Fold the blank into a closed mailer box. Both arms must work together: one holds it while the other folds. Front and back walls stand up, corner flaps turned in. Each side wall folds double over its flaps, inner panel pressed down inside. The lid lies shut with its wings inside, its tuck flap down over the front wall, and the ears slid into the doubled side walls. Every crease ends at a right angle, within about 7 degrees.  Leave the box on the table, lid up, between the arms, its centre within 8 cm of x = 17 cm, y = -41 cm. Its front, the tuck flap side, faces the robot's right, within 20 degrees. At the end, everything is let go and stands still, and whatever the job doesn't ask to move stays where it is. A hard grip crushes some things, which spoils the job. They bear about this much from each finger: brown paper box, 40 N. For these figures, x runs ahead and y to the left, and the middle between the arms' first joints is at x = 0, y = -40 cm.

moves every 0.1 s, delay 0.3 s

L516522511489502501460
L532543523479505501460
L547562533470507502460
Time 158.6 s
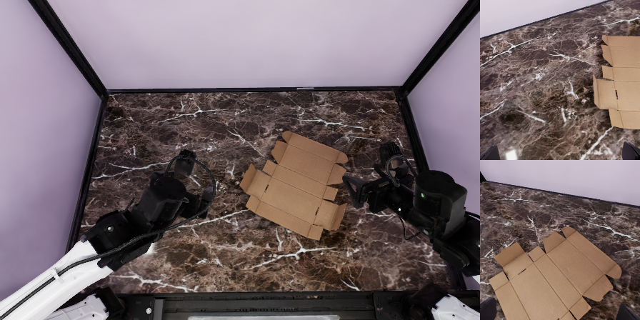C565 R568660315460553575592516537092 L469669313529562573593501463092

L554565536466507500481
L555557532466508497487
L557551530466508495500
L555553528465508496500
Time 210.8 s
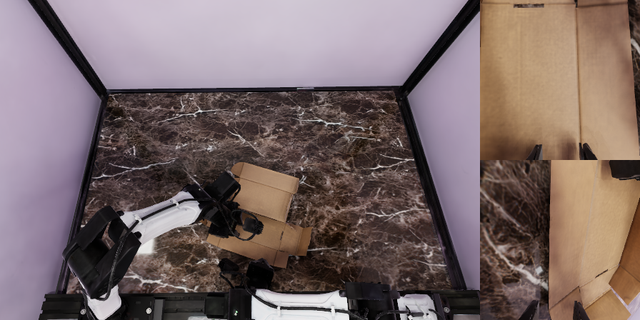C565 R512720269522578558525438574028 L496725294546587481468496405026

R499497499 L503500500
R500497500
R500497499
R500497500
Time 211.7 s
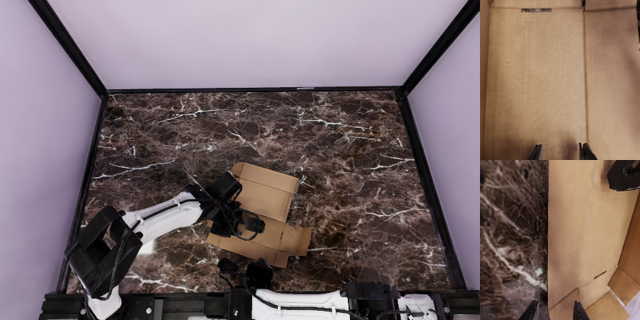C565 R512719269521578558526438574028 L497725294547587483469498405026

hold
R504509500499501500500 L500503500
R507518500499502500500 L500506500500501500500
R508521501 L500509500
R507522501 L501510500
R505520501 L501510500
R504520502 L501511499
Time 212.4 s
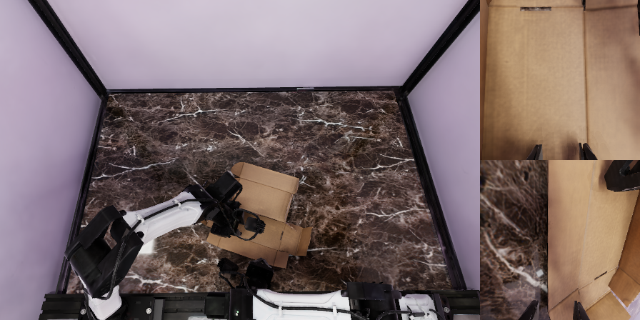C565 R512721269521579558526438574028 L497726294547587483469497405026

R505519501 L500509498
R506516500 L499509497
R506514499499501497500 L497509496
R507514499499501496500 L496509496
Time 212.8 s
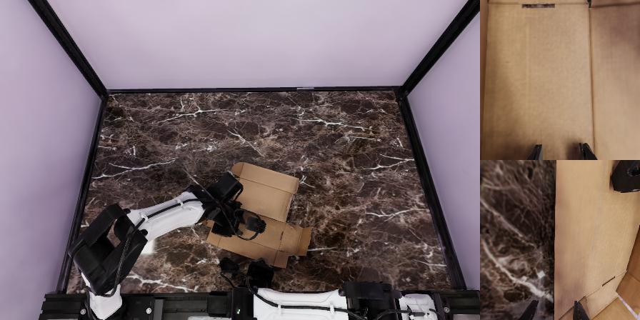C565 R512723270520579558528439574028 L498727295548586483469499405026

R508514499499501496500 L496509495
R508514499499501496500 L496509495
R507513499499501496500 L496509495
R507512499499501496500 L495509495
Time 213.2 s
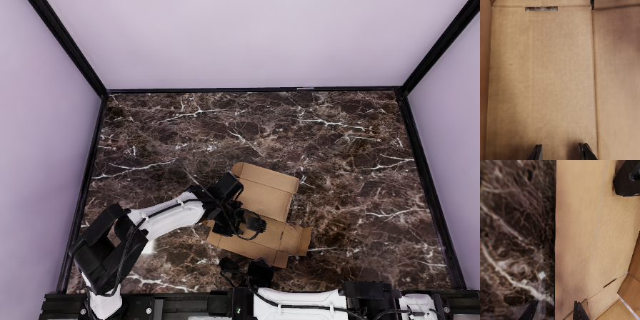C565 R512723270520579558528439574028 L499728295548586484469499405026

R505511499 L495508495
R504509499 L495508495
R503509499 L495508495
R503509499 L495508495
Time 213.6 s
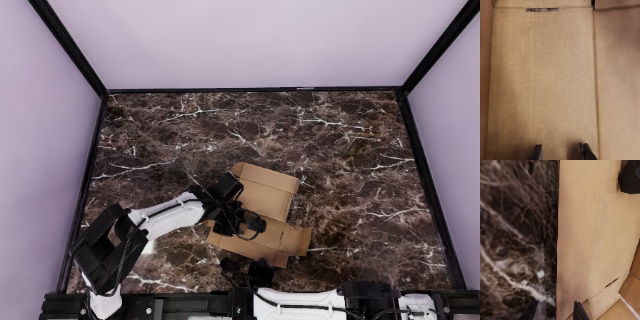C565 R513724270521579558527438574028 L499728296549586484469500405026

R503509499 L495508495
R503509499 L495508495
R503509499 L495508495
R503509499 L495508495
R503509499 L495508495
R503509499 L495508495
R503509499 L495508495
R504504500500498501500 L495508495
R504500500501496504500 L495508495
R506500501502493506500 L495508495
R503500499501492508500 L495508495
R499501499501490510500 L495508495
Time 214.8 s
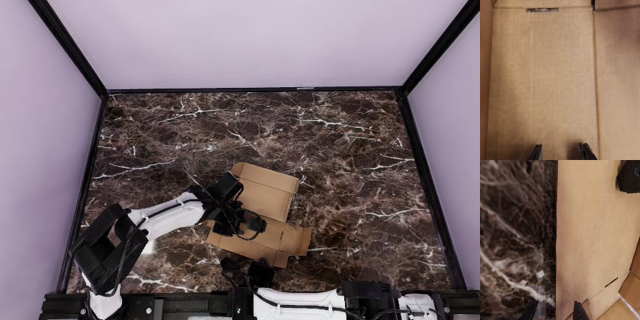C565 R514724270520578560528437573028 L499728296549586484469500405026

R496501499501489510500 L495508495
R496501500500491507500 L495508495
R495501502499493504500 L495508495
R496501503499495502500 L495508495
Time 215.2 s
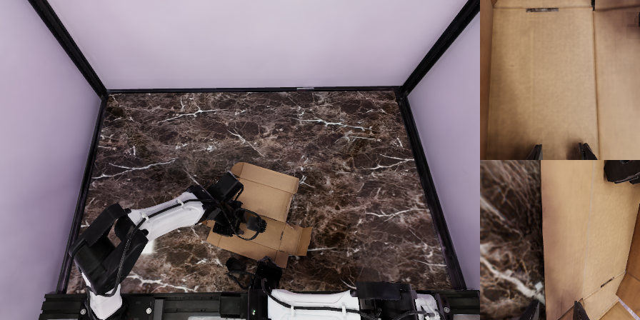C565 R516724271509577564529437572028 L499728296549586484469500405026

R497501504498496502500 L495508495
R497500504498497502500 L495508495
R498500504497498501500 L495508495
R498498504497499501500 L495508495
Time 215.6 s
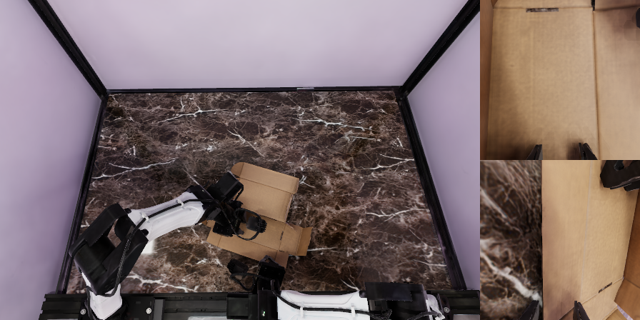C565 R516724272505576565527436572028 L499728296549586484469500405026

R499495503497499501500 L495508495
R499492503497498501500 L495508495
R500489504497498501500 L495508495
R500488506497498501500 L495508495
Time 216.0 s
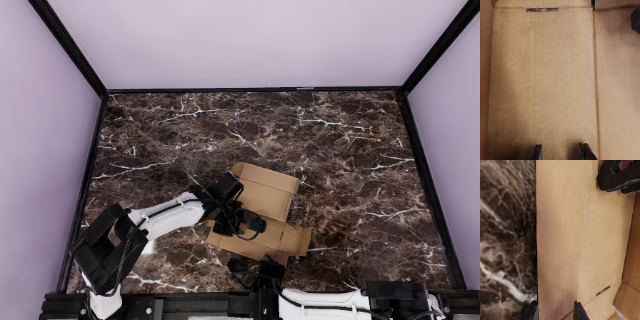C565 R516724273504576565528436572028 L499728296549586484469500405026

R501486507498498501500 L495508495
R501488508 L495508495
R502489510 L494508495498501502500
R501492510 L494508495498501503500
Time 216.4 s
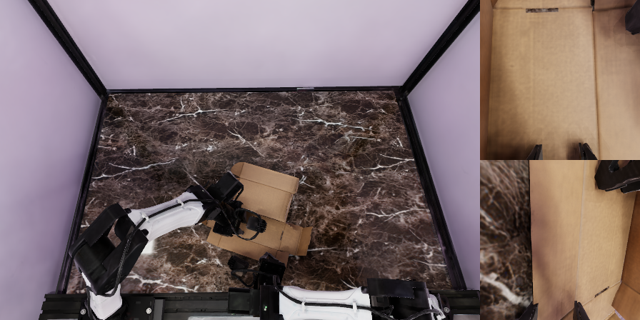C565 R516724274505577564527437573028 L499728296549586484469500405026

R501495510 L494508494498501503500
R499495507499498502478 L494508495498501503500
R499495505499498502478 L494508494498501503500
R498494503499498502486 L494508495498501503500
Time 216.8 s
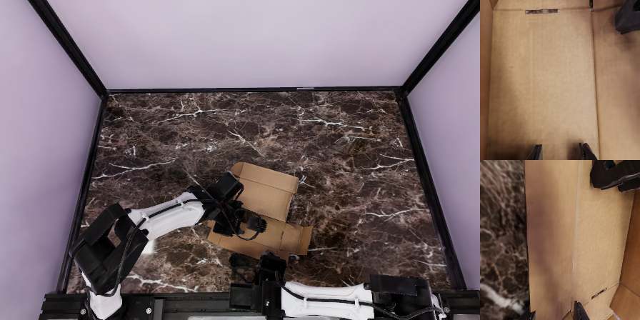C565 R517724276505577564527437573028 L499728296550585484469501405026

R495495500498499503500 L493508494498501503500
R495497498497499503500 L493508494498501503500
R495497498497499503500 L493508494498501503500
R495497498497499503500 L493508494498501503500
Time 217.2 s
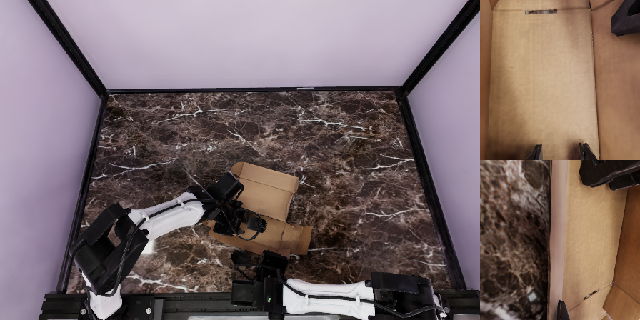C565 R518724278505575565526436572004 L499728296550585484469501405026

R495497499497499503500 L493508494498501503500
R495497499498499503500 L493508494498501503500
R495497498499499503500 L487494497498501503500
R495497498 L480479501498501503500
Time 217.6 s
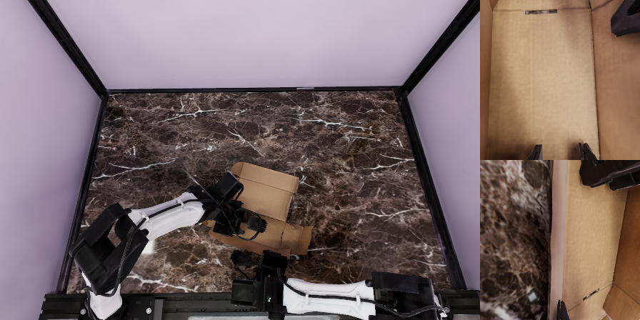C565 R518723278505576564526437573004 L499728296550585484469501405026

R495497498 L473466504498501503500
R495497499 L469452506498501503500
R496497500498500503500 L469438511
R498497501495500503500 L476426516503500498500
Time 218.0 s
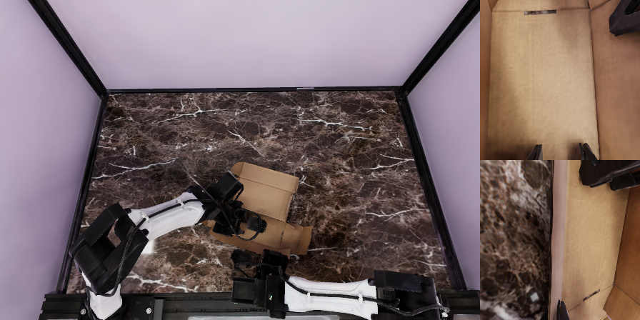C565 R518723278504577564526438574004 L497727295548586483468499405026

R499497501490500504500 L486432522499488492526
R501497501487500504500 L489446524492475489526
R503497502484500505500 L491460525485463487517
R504498502483499505500 L494467525480456485500
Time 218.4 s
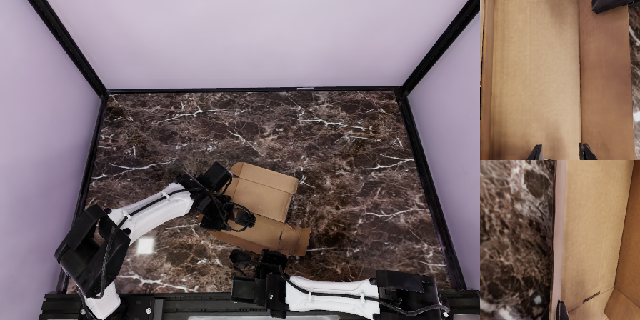C565 R517723278501580560529442576003 L489717299545587482470495405034

R505498501482498504500 L498467525480453483500
R505498501482498504500 L502462529481452481500
R505498501482498504500 L505457534483451479500
R506498501482498504500 L505456537484450479500
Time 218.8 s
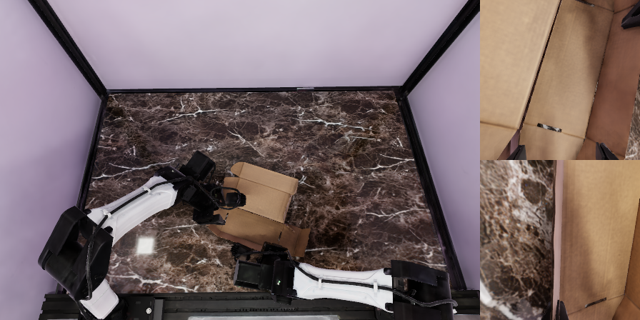C565 R517722279495589545534459585003 L483716303554583486506479402051

R506498500482498503500 L504457538484450479500
R506498500483498503500 L503457539484450479500
R506498499485497503500 L502456541484450479500
R506498499486497502500 L501456542485449480500
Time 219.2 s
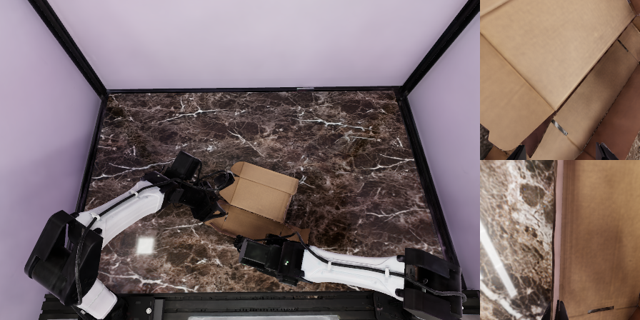C565 R517722280488595527536479591003 L483714310565576500547460421051

R506497499488497502500 L501458536492462484500
R506497499490498501500 L501461529498475488500
R506497498493498500500 L501463523503486490500
R506497498496498498500 L500466518506491492500
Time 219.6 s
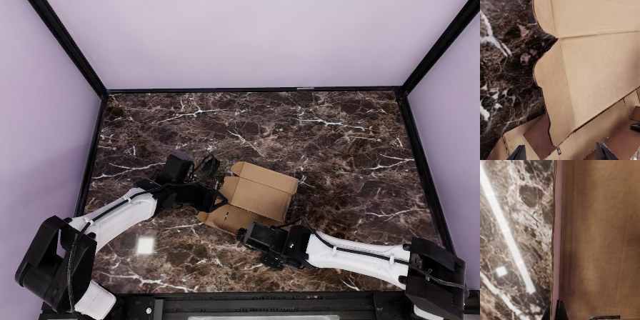C565 R517722281483598513537494593003 L483711316569570516569442457051

R506497498498498497500 L500467516507494494500
R506497498500499497500 L499468515508495495500
R506497499500499497500 L499470514508497495500
R507497500501499497500 L500477511507498496500
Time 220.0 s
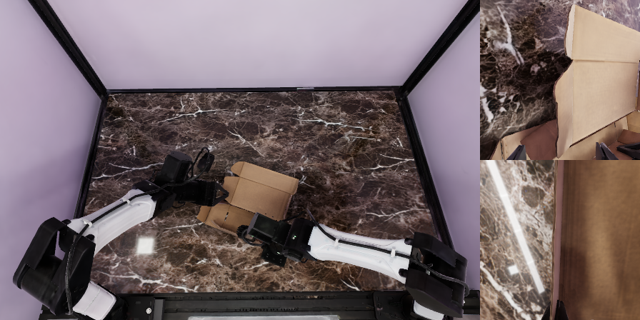C565 R517722281480598507536501593003 L483710319570569520571438467051

R507497500501500497500 L501487507504500498500
R506497500501500497500 L503495504
R504497501 L502498502
R503498502 L502499501
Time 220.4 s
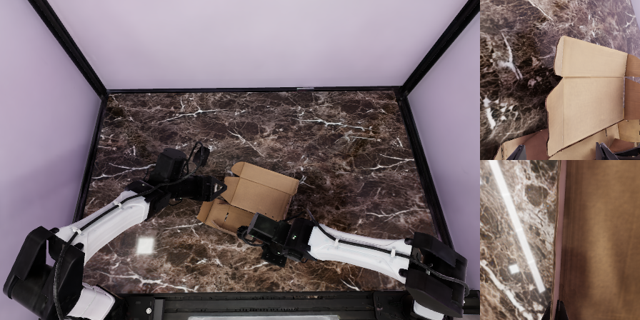C565 R517722281481598506535501594003 L483703322572564527569437465051

R500498502
R499498503 L500503498
R498497503 L501504498
R497498503 L500504498
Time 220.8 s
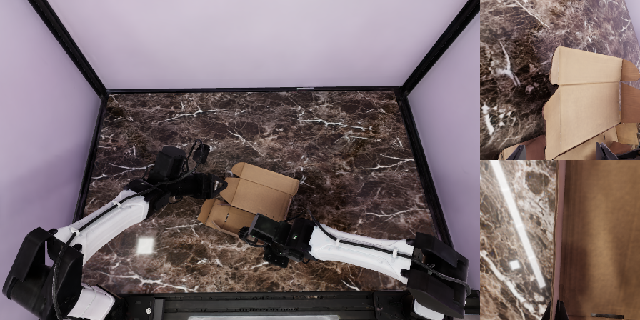C565 R519722280483598505535501594003 L483701323572563528569437464051

R497498503 L500504498
R498499502 L500504498
L500504498
L500503499
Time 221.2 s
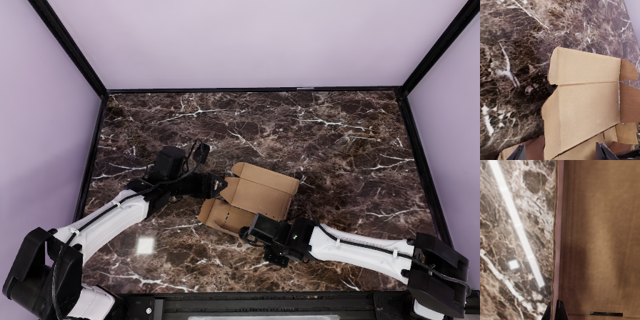C565 R519722281483598506536500593003 L483701323572563528569437464051

L500503499
L500502499
hold
hold
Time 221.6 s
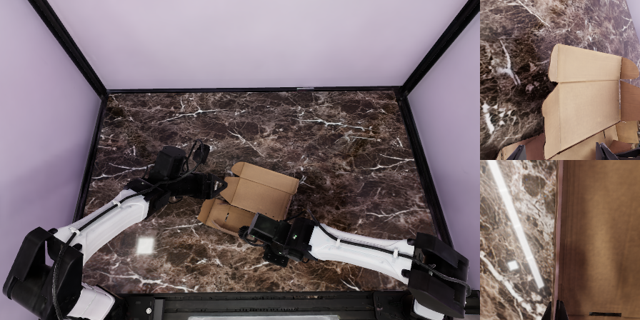C565 R519721281483598506536500593003 L483702322572564527569437465051

hold
L507499514500502500487
L513498529501504500487
L518497542501506500491
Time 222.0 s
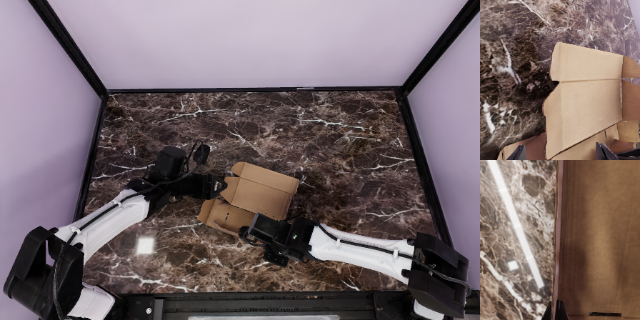C565 R519721281483598506536500593003 L483702322572564527569437465051

L518497545502506500500
L514503527500505500500
L512509509499504500500
L512516496498502500500
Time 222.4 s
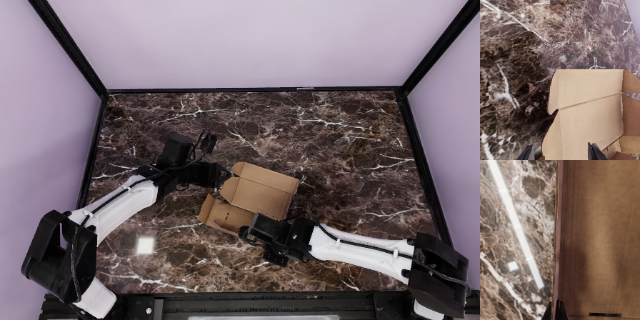C565 R519721281483598507536500593003 L488701335573564526568438461039

L514520494
L519521494
L523523495
L517517496501499501500
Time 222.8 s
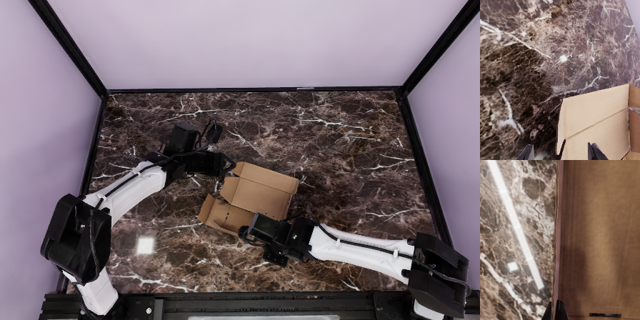C565 R518721281482598507536500593003 L491704338573564524567438459039

L510511499501497503500
L504505500503495508484
L502502501505493511484
L502501500506493514486
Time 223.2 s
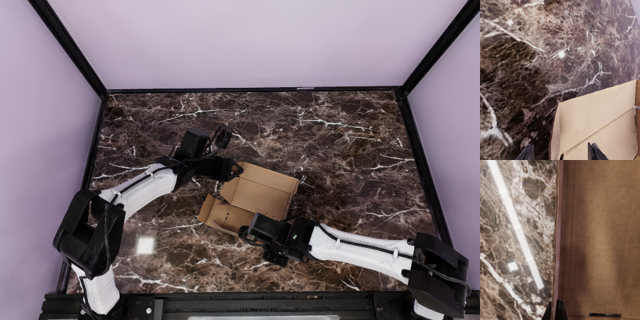C565 R518721281482598507536500593003 L496709336573565521566439457039

L501498500506493515495
L499495502507492515500
L497493503507492515500
L497493502508492516500
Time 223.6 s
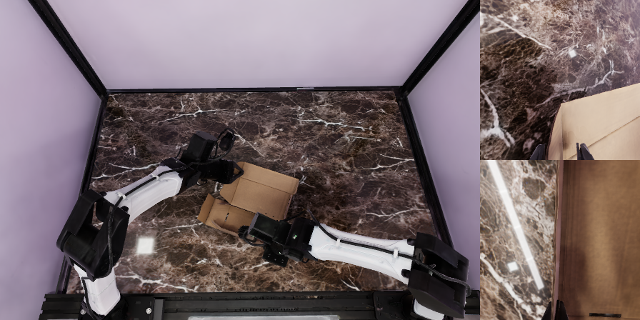C565 R518721281482598507536500593003 L498712336565571526574448457019

L497492502508493517500
L497492502509493518500
L496493502509493518500
L495496501508492519500
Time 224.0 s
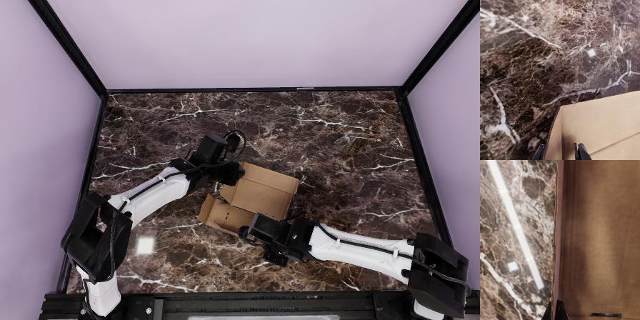C565 R519721281483598507536500593003 L498712336554578532582461458019

L494499500508492520500
L493501501508492520500
L492504500507492520500
L490506500506492518500
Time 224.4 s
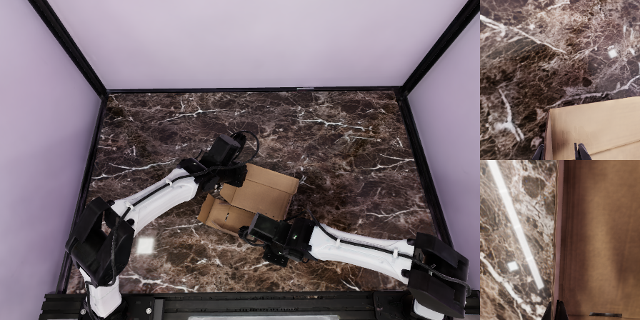C565 R519722281483598507536500593003 L500709336541582540588476459019

L490504501505493515500
L491503501504493512500
L492501501504494511500
L494501501503495508486
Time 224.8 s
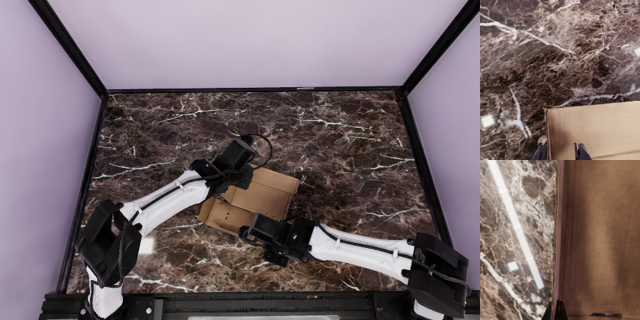C565 R519722281483598507536500593003 L500710336528585545591491461019

L494501500503495506486
L495501499502496504493
L495501499502496504500
L496501499502496503500
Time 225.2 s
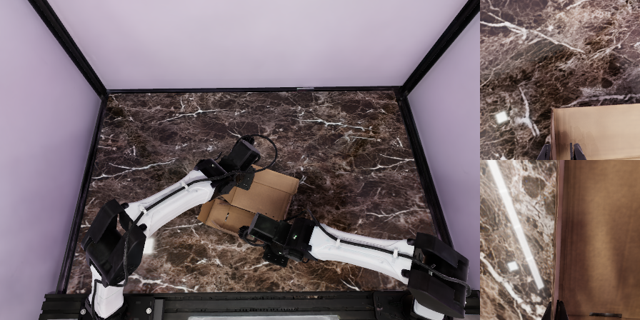C565 R519722281483598507536500593003 L499710336522585547592498462001

L497501499501497503500
L497501500501497501500
L498501500
hold
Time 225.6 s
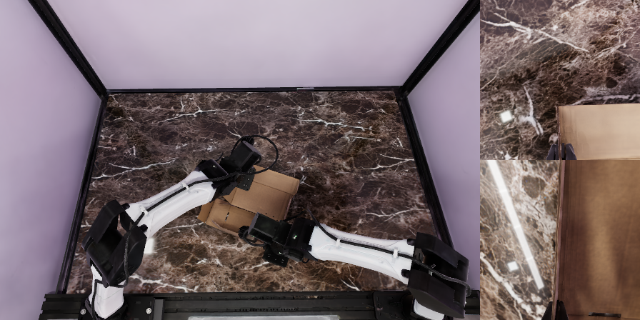C565 R519722281483598507536500593003 L498710336518585549593501463001

hold
hold
hold
hold
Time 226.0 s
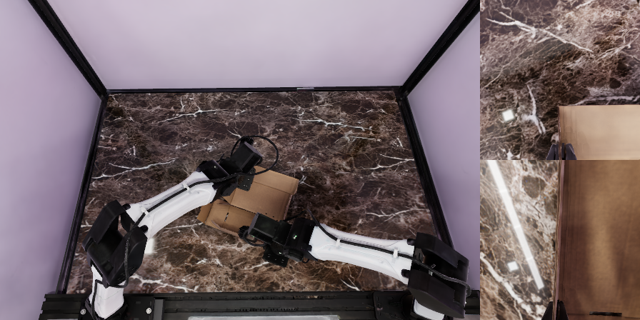C565 R519722281483598507536500593003 L498710336517585550594502465001

hold
L500501499500501500524
L500502499500500500524
L499502499500500500516
L499502499
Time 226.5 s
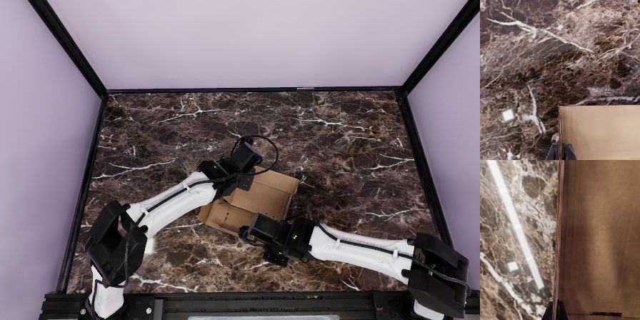C565 R519722281483598507536500593003 L498710336517585550594502466009

L499491496
L499478495
L498467493
L497457491
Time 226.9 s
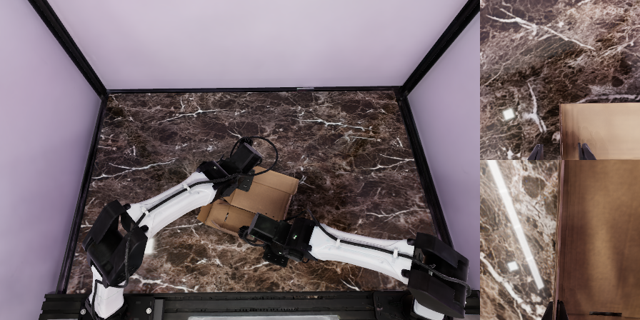C565 R519722281483598507536500593003 L497711336516585549594502465024

L498452494
L500451498503499497500
L492460492500501488510
L483471484496502481510
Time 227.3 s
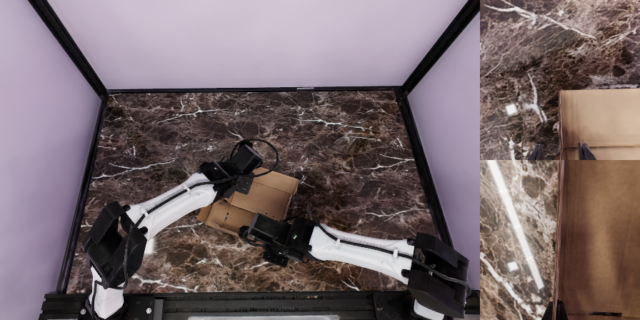C565 R519722281483598507536500593003 L497709333515587547594503465024

L474478476492503473507
L474478478491504468500
L483482489492504462519
L493488494491506459519
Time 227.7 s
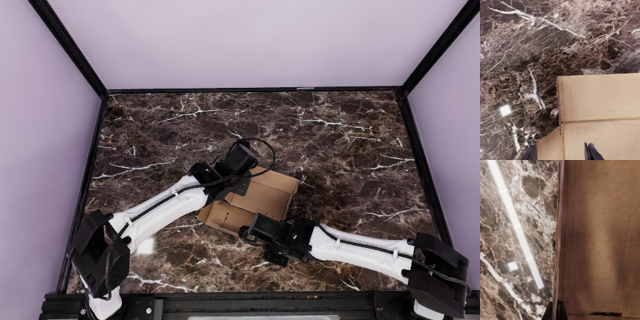C565 R519722281483598507536500593003 L492704327523588543593494464034

L498494496491508457512
L499495497491510456500
L506486499496509465500
L513475501501508474500
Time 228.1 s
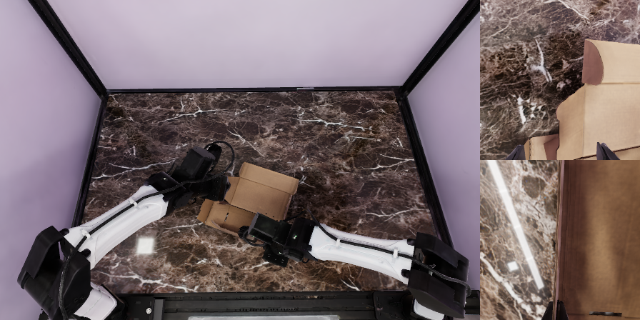C565 R519722281483598507536500593003 L482706323547582533587463468053

L518469503505507482500
L516473501504506488500
L510478500503505491500
L508481499502504493500
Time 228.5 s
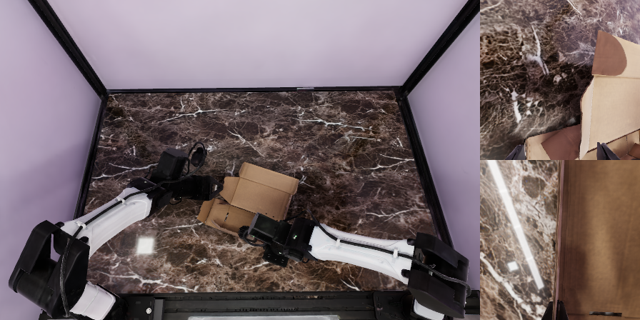C565 R519722281483598507536500593003 L480708323566570528575442470053

L506483500503503494500
L504485502503502496500
L502490502502501498500
L500496502
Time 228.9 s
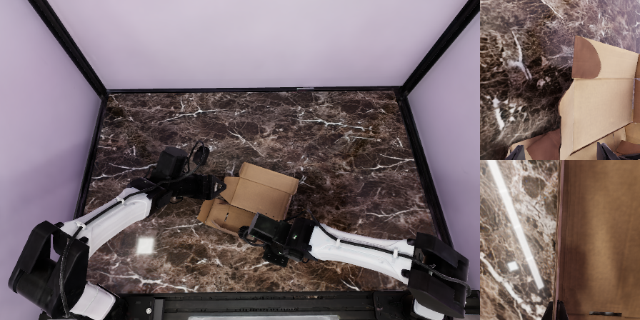C565 R519722281483598507536500593003 L482705323570566526571438467053

L499500503
L499500503
L499500503
hold
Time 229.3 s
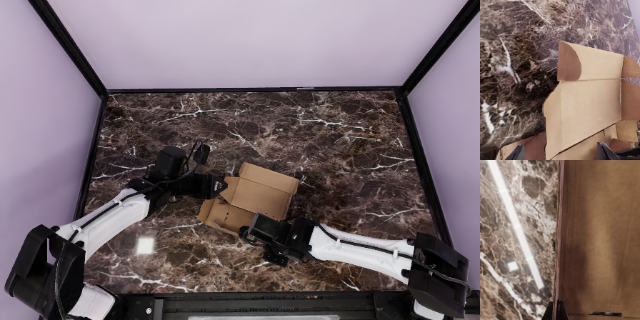C565 R519722281483598507536500593003 L483703322572564526569436465053

L499502501
L499504499
L499505499
L498504499
